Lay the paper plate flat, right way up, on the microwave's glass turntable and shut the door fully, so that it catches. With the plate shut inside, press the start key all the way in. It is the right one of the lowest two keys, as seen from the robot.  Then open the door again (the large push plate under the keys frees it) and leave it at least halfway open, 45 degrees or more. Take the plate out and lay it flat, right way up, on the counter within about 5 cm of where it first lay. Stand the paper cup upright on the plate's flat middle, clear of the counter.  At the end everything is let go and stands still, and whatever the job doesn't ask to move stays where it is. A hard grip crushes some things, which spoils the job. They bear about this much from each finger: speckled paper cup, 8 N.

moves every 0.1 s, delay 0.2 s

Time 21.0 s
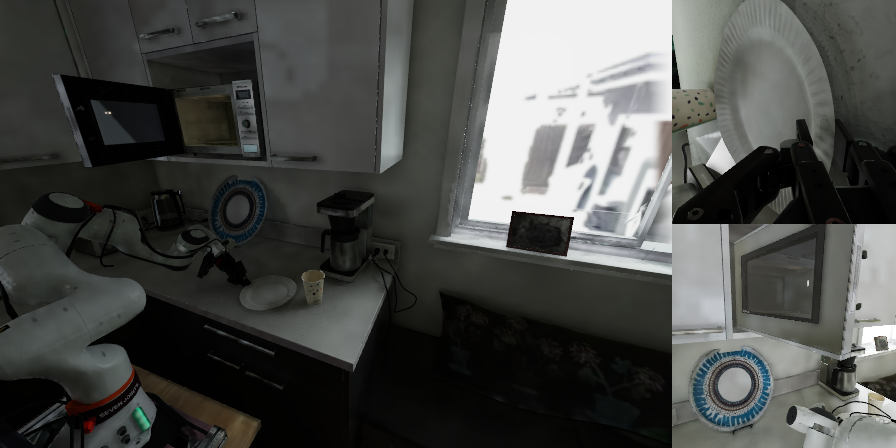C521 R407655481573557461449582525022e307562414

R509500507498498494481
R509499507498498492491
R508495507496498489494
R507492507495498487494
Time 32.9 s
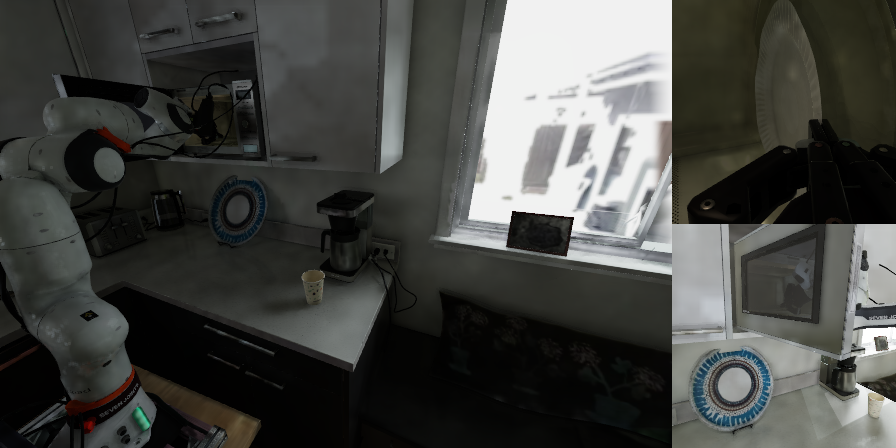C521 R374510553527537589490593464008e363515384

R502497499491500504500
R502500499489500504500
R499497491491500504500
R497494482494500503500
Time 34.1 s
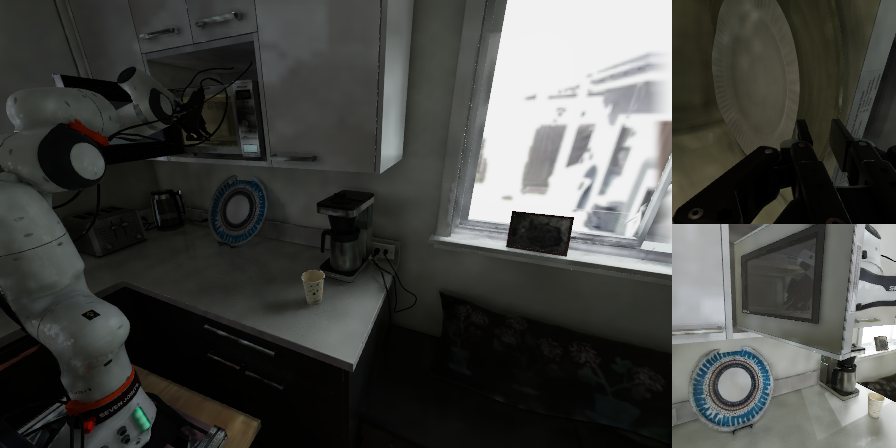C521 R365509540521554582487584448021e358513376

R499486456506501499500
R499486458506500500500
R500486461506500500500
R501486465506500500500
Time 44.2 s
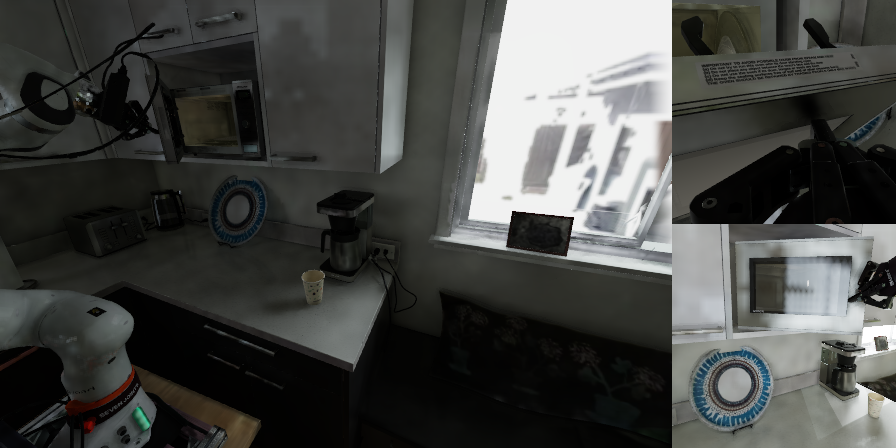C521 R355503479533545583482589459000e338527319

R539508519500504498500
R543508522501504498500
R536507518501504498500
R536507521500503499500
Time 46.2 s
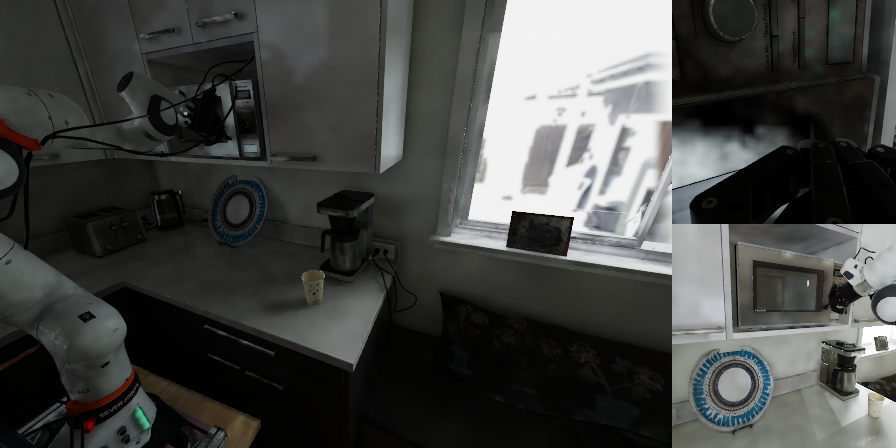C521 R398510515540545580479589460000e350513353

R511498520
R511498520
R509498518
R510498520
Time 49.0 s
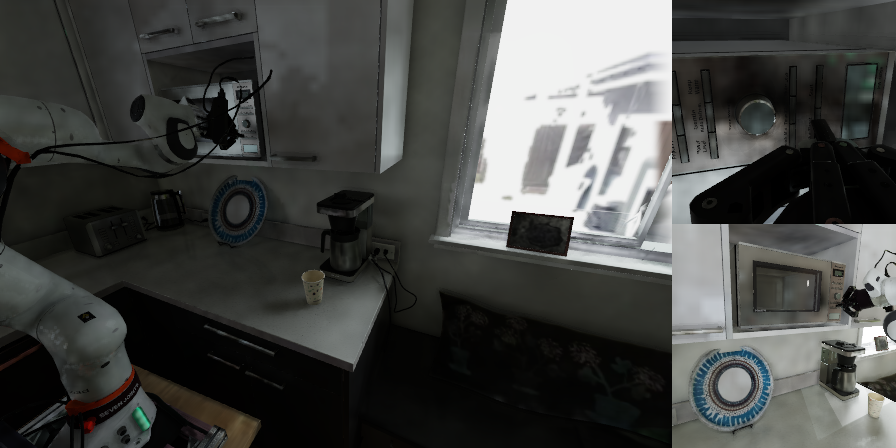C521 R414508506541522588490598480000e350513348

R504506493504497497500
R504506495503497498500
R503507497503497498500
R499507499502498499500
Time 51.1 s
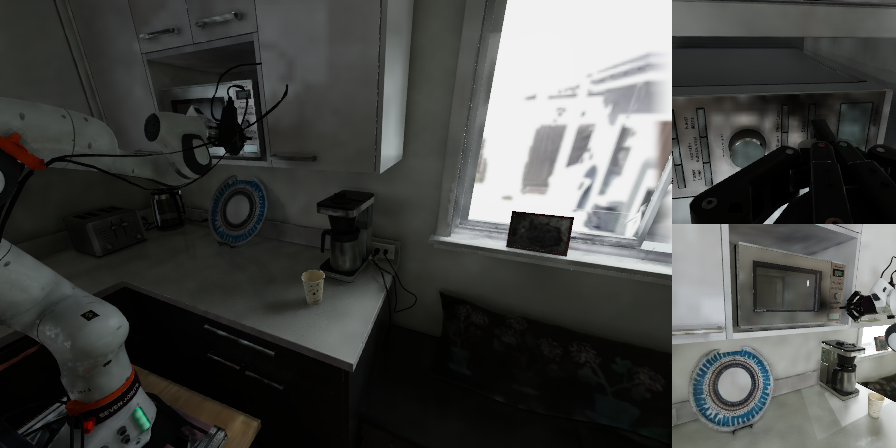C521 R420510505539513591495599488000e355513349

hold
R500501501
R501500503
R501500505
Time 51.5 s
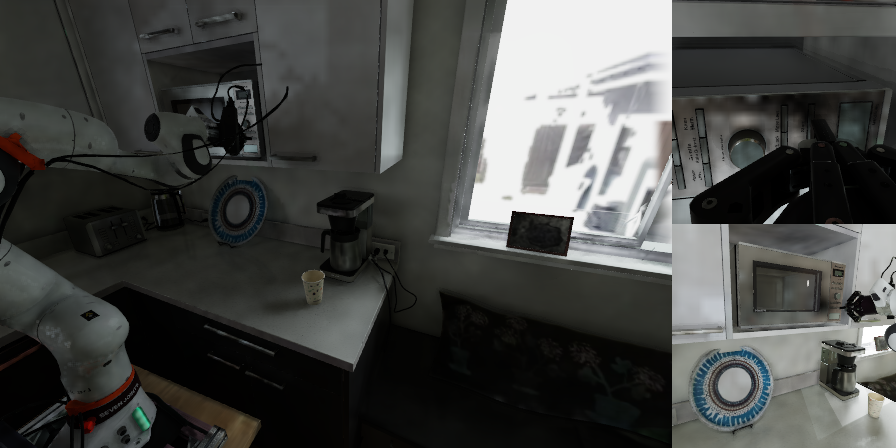C521 R420510505539513591495599488000e355513349

R502499507
R503498509
R503497509
R504496510
R504495510
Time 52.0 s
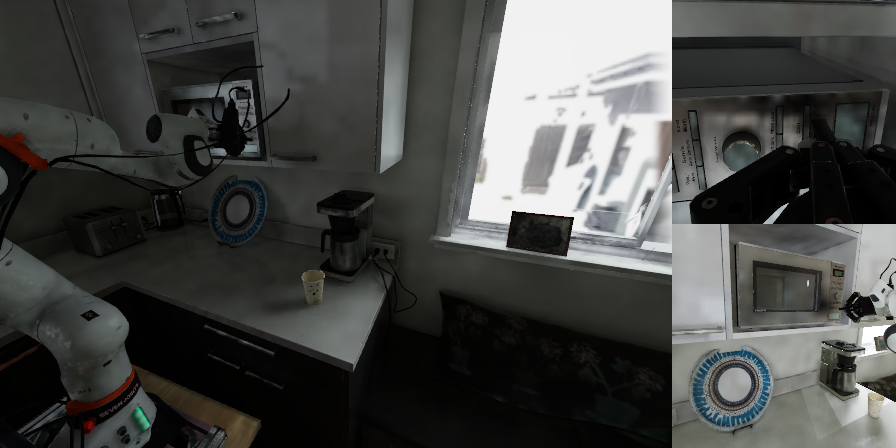C521 R421511506539513591494599488000e355513350

R504495511
R504495511
R504495511
R504495510
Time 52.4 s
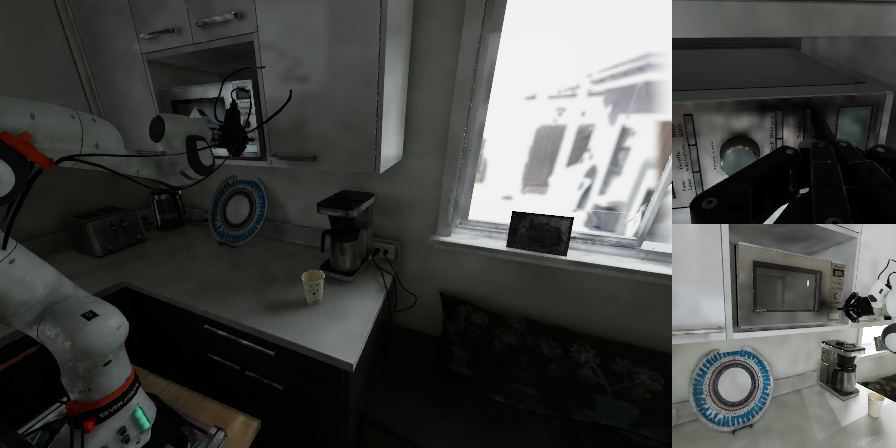C521 R421511508539514591494599488000e356512351

R504495510
R504494512
R505494513
R505494514
R505494514
R505494514
R505494514
R505494513
R505494513
R505494514
R505494514
R505494514
R502495508
R499496502
R494502493500499499500
R489508485499498500500
R486521486496496501500
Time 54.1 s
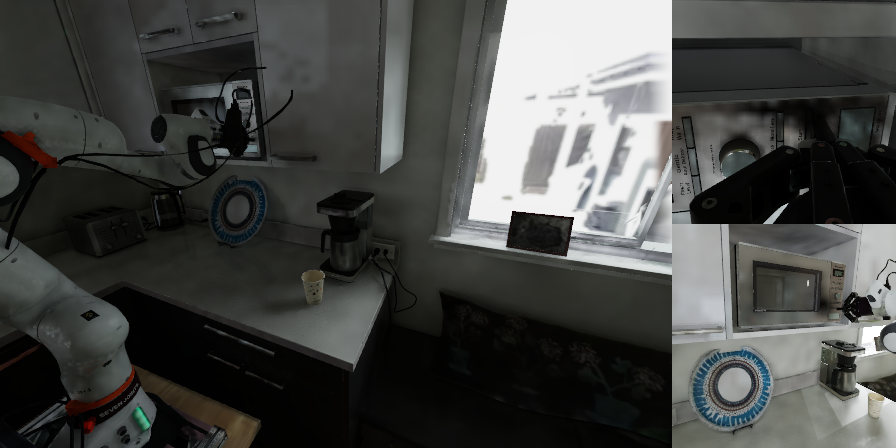C521 R422511508539513591494599488000e357512352

R484531489493494503500
R489527495493495502500
R494520501493496501500
R500510505495498500500
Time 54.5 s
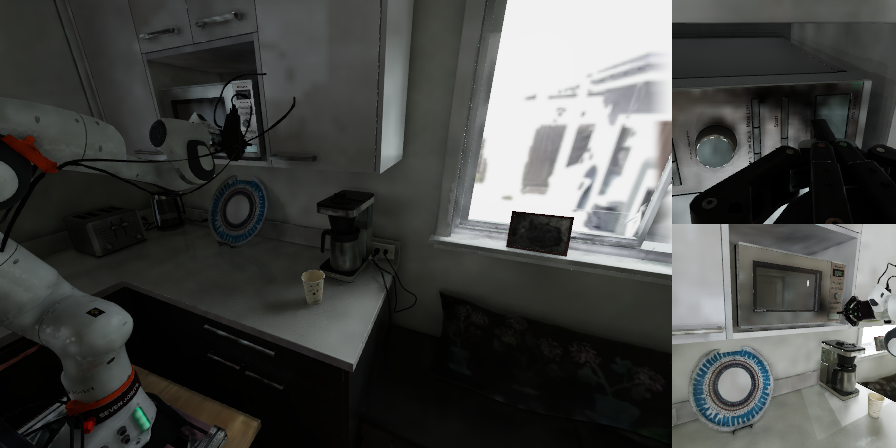C521 R419516507535516592493599486000e359513349

R503503508496499499500
R506500511497500498500
R508498514497501498500
R508497516497501498500
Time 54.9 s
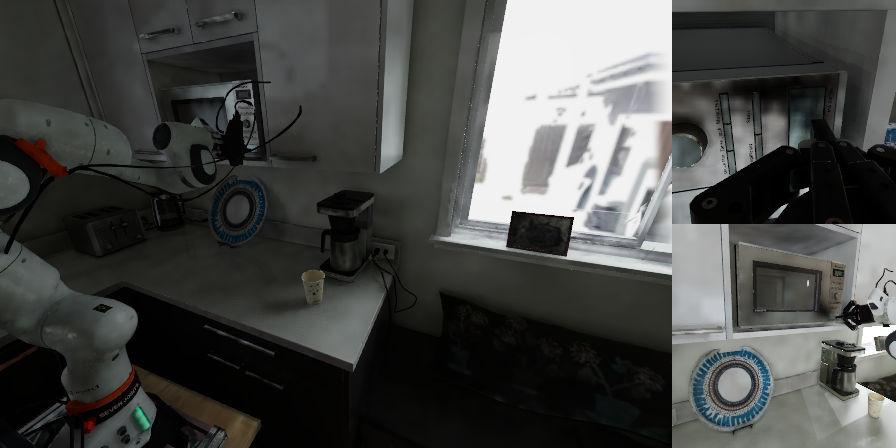C521 R418520508532519593491598483000e362513348

R509496516497501498500
R508496515497500498500
R509496517498500498500
R510496519498501498500
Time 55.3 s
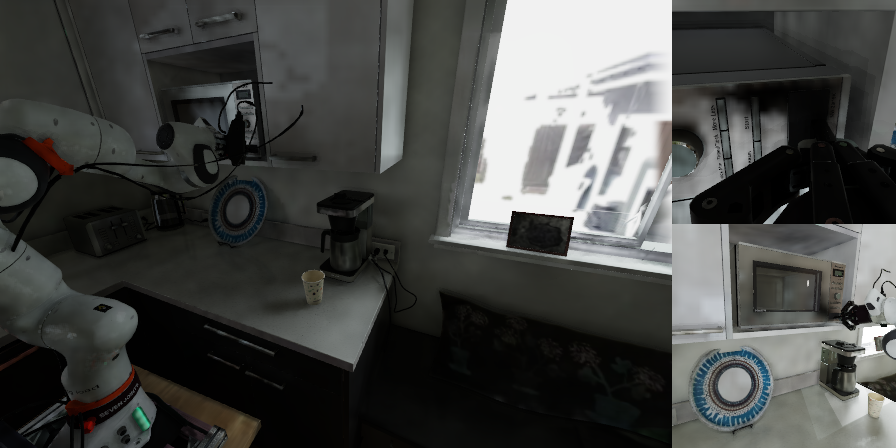C521 R418521510532519593491598482000e363512350

R511496521497501498500
R511496523497501497500
R512496525497501497500
R513496527498501497500
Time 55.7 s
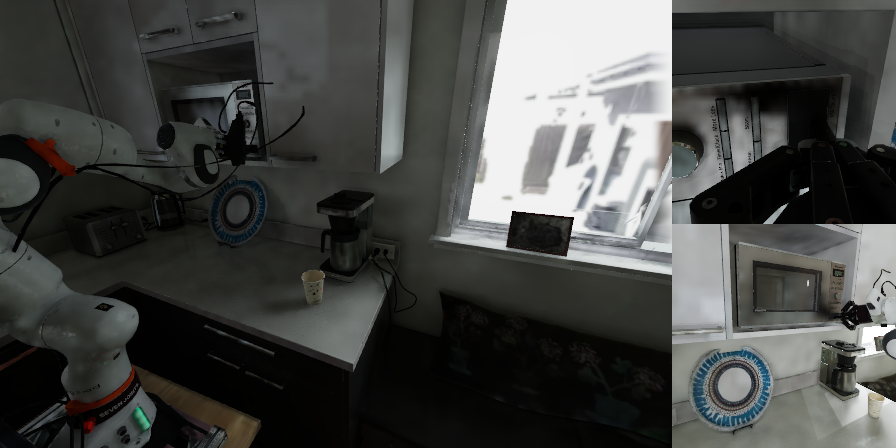C521 R418521510531520593491598482000e364513350

R514495528498501497500
R514495529498501497500
R514496529498501497500
R513496526498501497500
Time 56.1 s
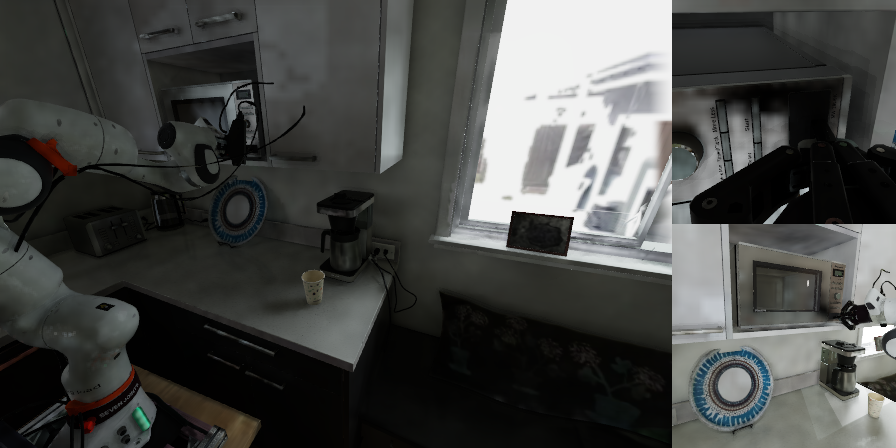C521 R419521511531520593491598482000e365513350

R512496524498501497500
R512496524498501497500
R512496524498501497500
R512496524498501497500
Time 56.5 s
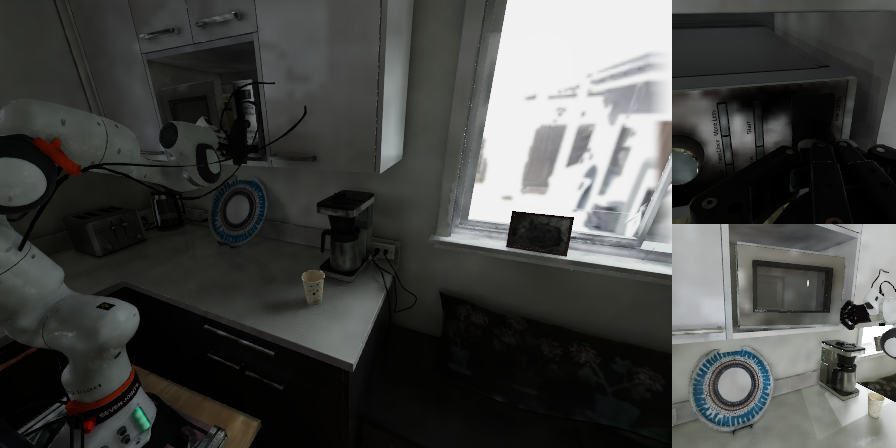C521 R419520511531520593491598482000e365512351

R512496524498502497500
R512496524498502497500
R512496524498502497500
R512497524498502497500
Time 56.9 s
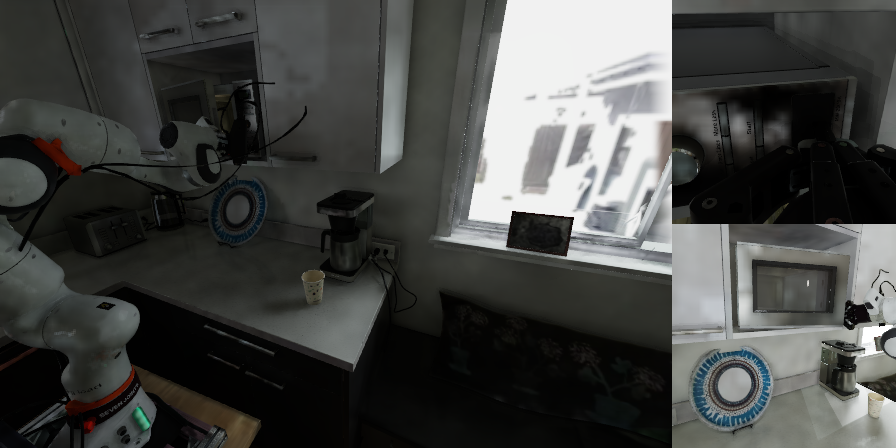C521 R419520511531520593491598482000e365512351

R512497524498502497500
R509497517498502497500
R505496509498502497500
R499496495497501497500
R493495481497500498500
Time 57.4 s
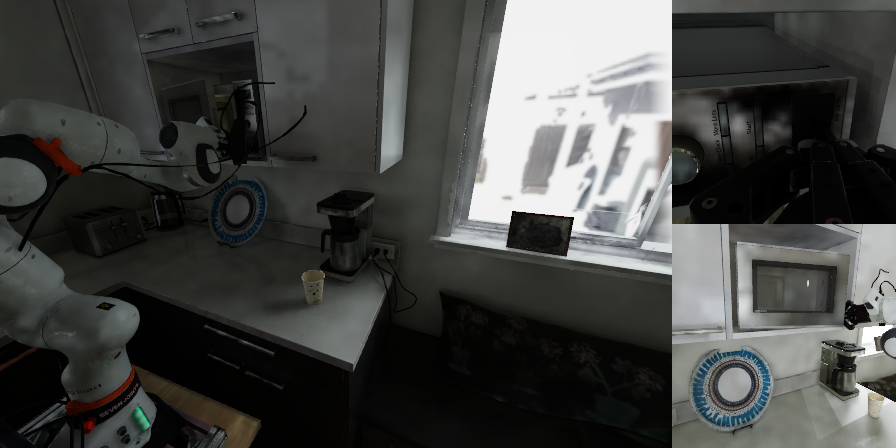C521 R419520511531520593491598482000e365512351

R489495473497499498500
R487489470494493498500
R486483472492487498500
R487478477489481499500
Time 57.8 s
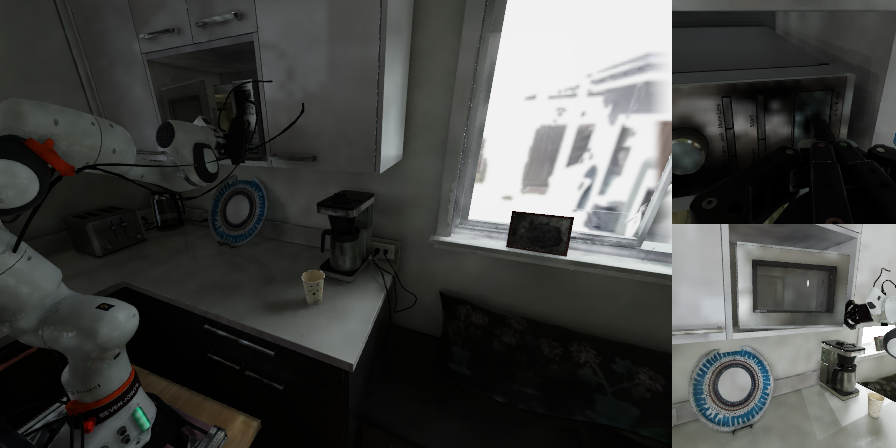C521 R418519509531520593492598482000e366513348

R489475482488476500500
R489472486488474500500
R488471489488472501500
R486470490489472501500
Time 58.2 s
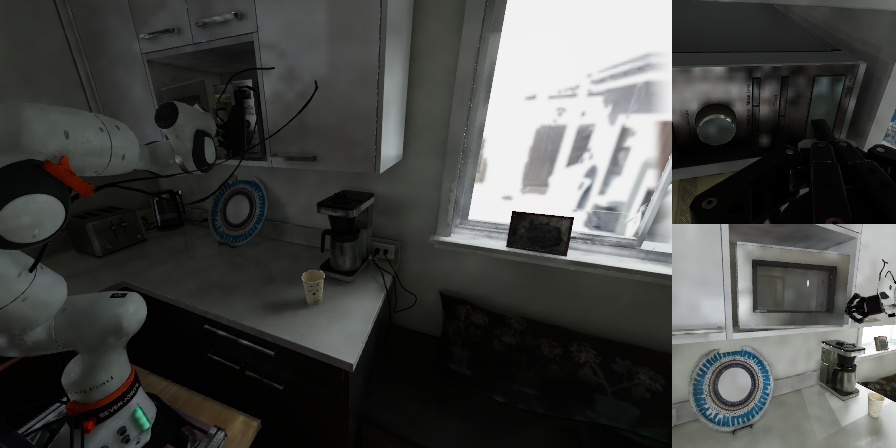C521 R416514504516528595497596472000e381518337

R485468491489471500500
R483469496491473500500
R481471501492474500500
R476476509494478499500
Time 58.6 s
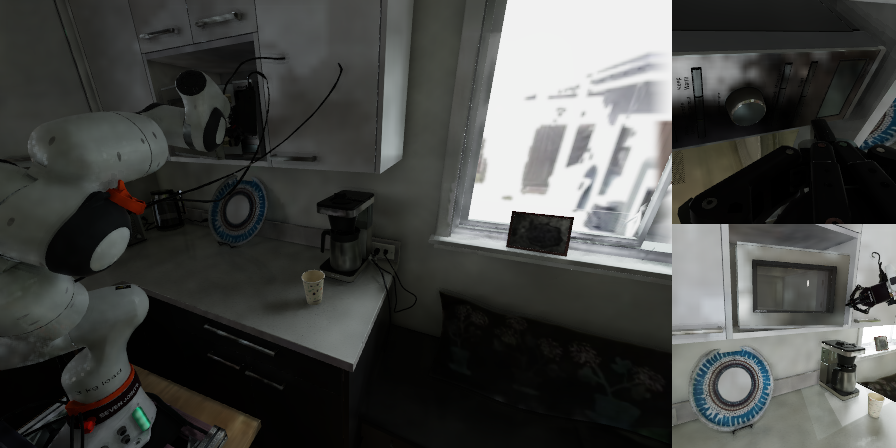C521 R414507501493539592504592461000e399526336

R473480515495481498500
R470484515497484498500
R470486514498487498500
R470488508499489498500
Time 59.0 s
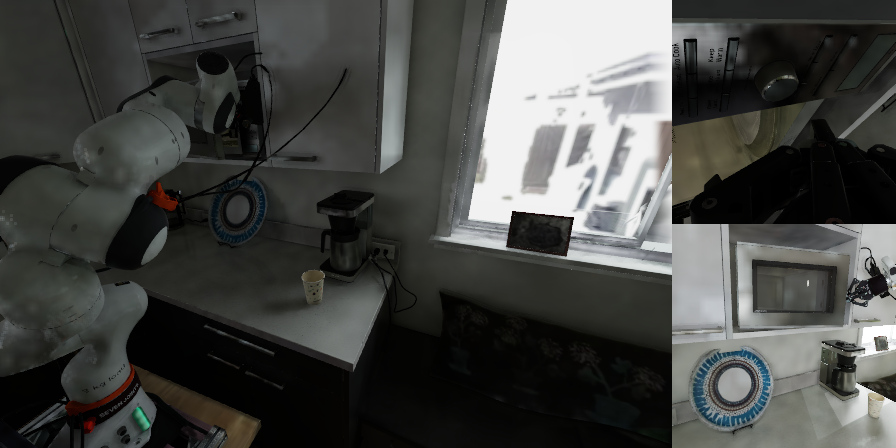C521 R408503504476545586511589456000e407528343

R471489502500490498500
R473490494500489499500
R473491488500488499500
R472490481500487499500
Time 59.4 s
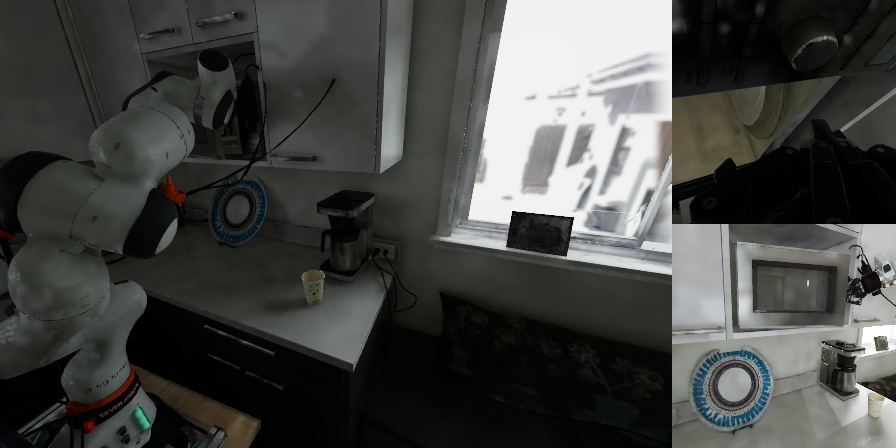C521 R400502508470547583515588456000e408527349

R471489476501486500500
R468490471502484500500
R465492468502483501500
R460495465502482501500
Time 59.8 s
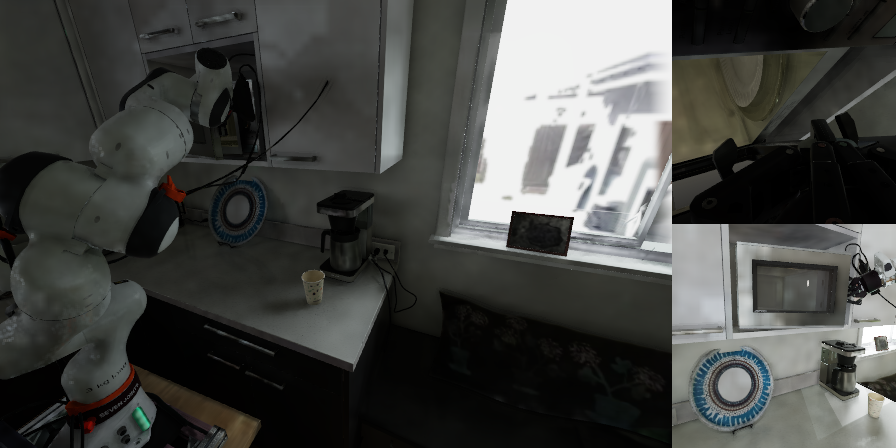C521 R395502506465549580519587455000e408528349

R455498463502481501500
R450498461502482501500
R447498461502483501500
R455497466502485501500
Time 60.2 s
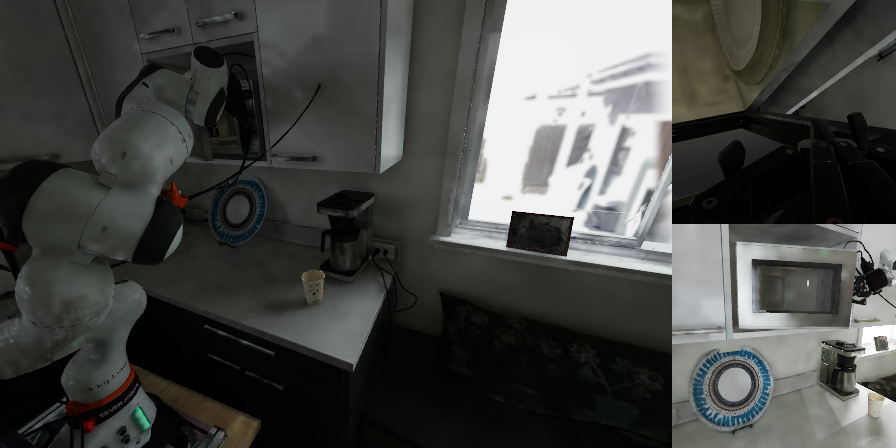C521 R387502500457549576524587458000e411530346

R455496466502487501500
R454496466502488501500
R455495467502489501500
R452495467501491501500
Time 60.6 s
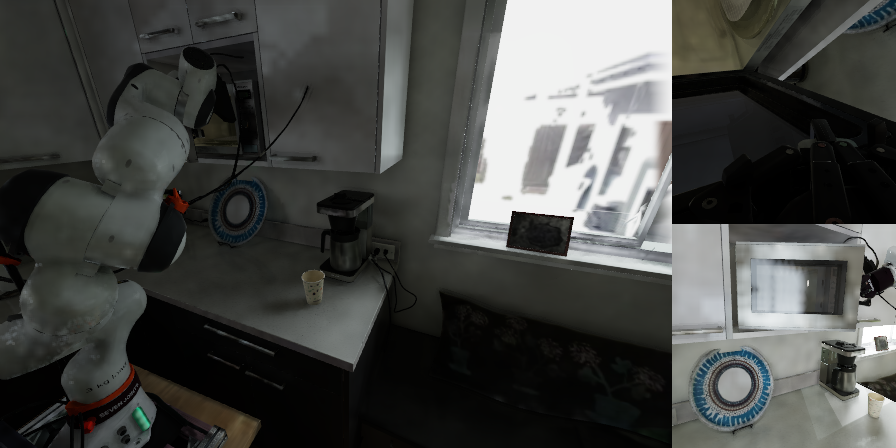C521 R375503493449548572528588460000e413533343

R451495468501493501500
R453496470501495501500
R452496473501497502500
R452496475
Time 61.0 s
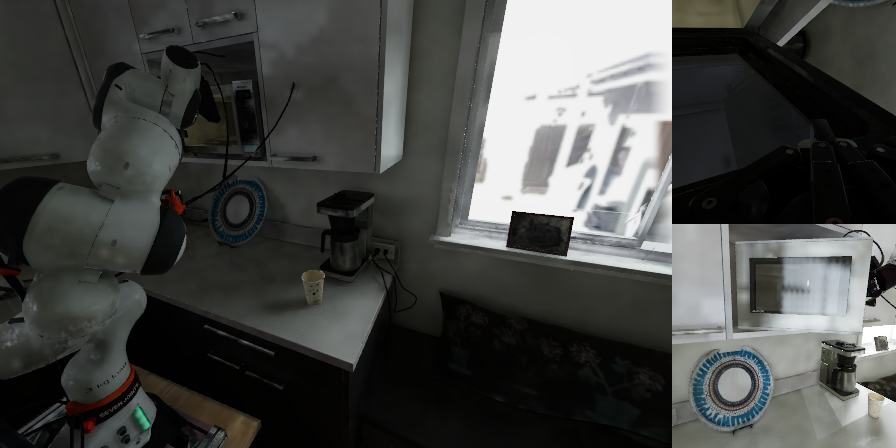C521 R362503487445548568531588463000e413534341

R455496477501499502500
R453496480501501501500
R452496482501503501500
R455496485501504501500
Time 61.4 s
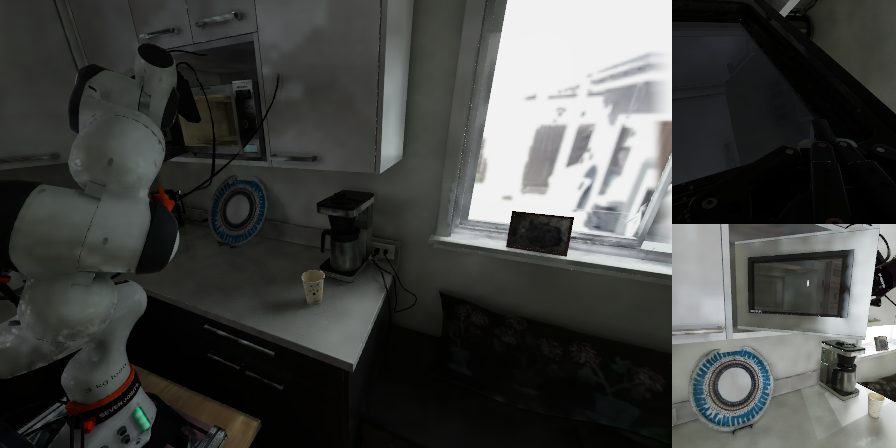C521 R348502482444548568531588463000e411533339

R454497490501506500500
R453497494500508500500
R456497497500509499500
R458497499500509499500
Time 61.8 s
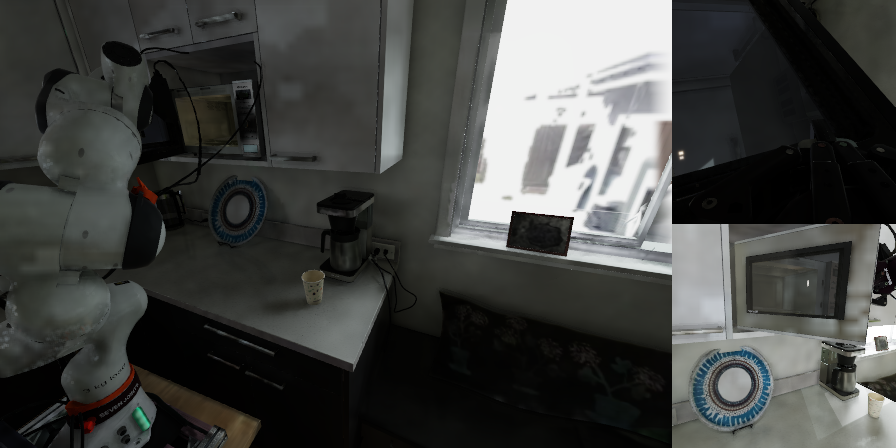C521 R335501479446547570528588463000e406530336

R463497501501509499500
R468497502501509499500
R474497502501508499500
R479497501500507499500
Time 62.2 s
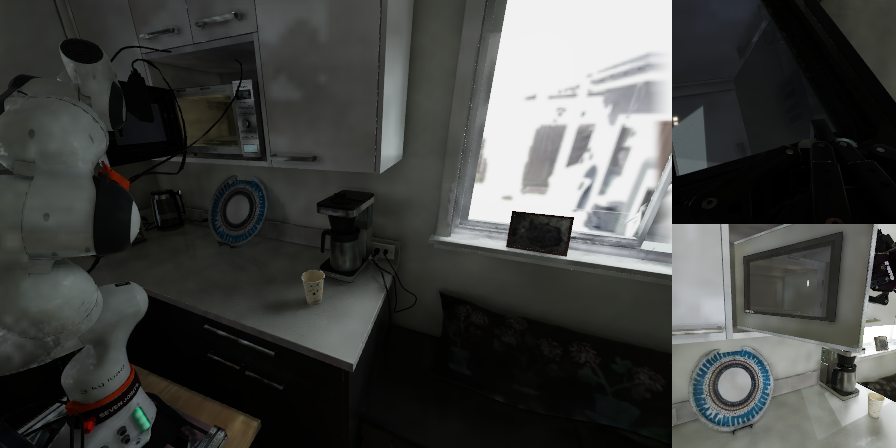C521 R322501478451547574525588460000e398526335

R487497500500505499500
R490496500501504499500
R491495500501503499500
R490494500501503499500
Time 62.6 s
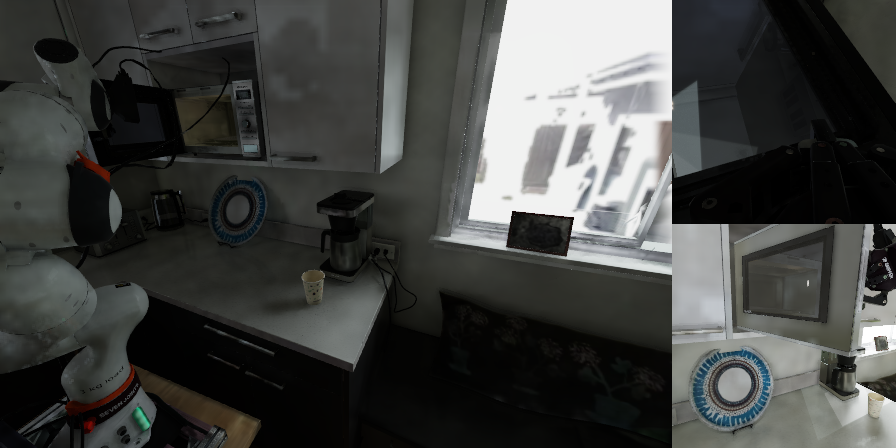C521 R315501479456547576522588458000e393523335

R489495500501503498500
R488494501501504498500
R488494501501504499500
R490494501501503499500
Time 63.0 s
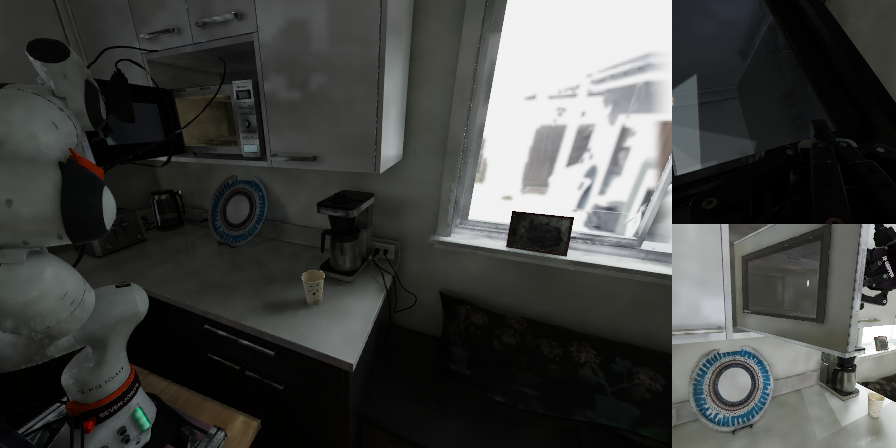C521 R313501479457547577521588458000e391522334

R493494501
R496494501
R498494501
R499495501
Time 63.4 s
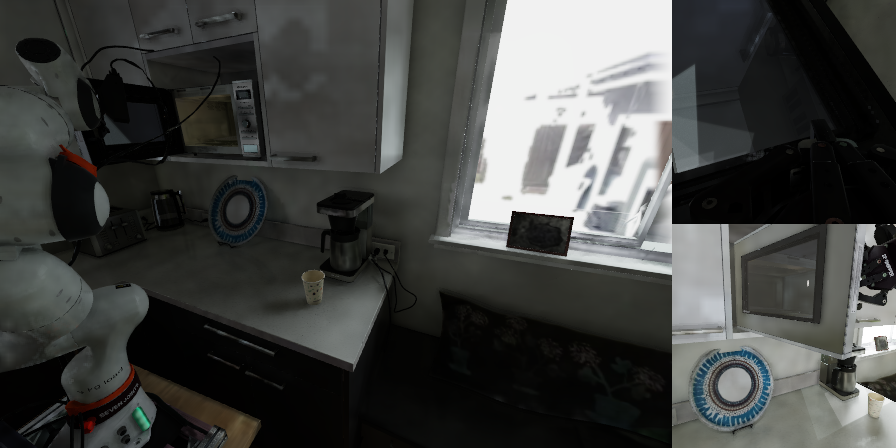C521 R311501479459547578521588458000e389521334

R498495501
R498496500
R498497500
hold
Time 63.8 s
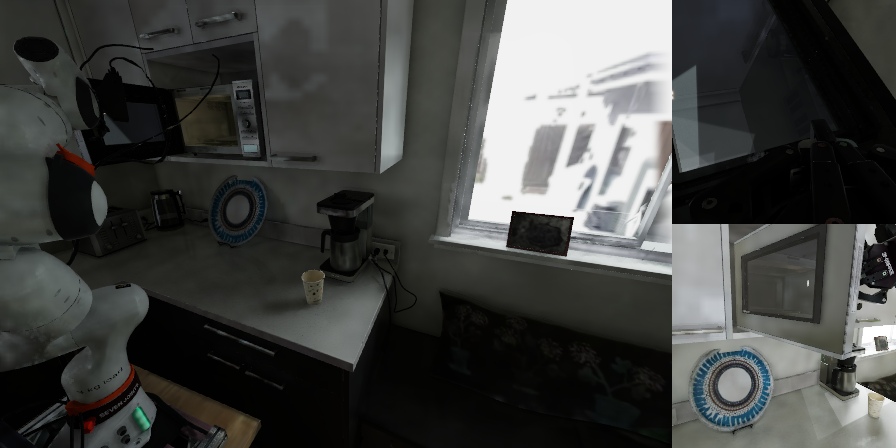C521 R311500479460547579521588458000e388521334

hold
hold
R507501503499503500522
R514501507499505500522
